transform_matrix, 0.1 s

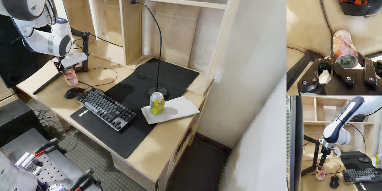R 519 426 100, 5 34 -94, -98 18 1, 65. Camera 96 -457 623, 62 44 -65, 58 -81 0
matrix: -0.168 -0.984 0.052 0.519 -0.925 0.176 0.338 0.426 -0.342 0.009 -0.940 0.100; gripper: 0.065

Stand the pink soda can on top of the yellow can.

matrix: -0.166 -0.985 0.053 0.519 -0.925 0.174 0.338 0.425 -0.343 0.007 -0.939 0.125; gripper: 0.064
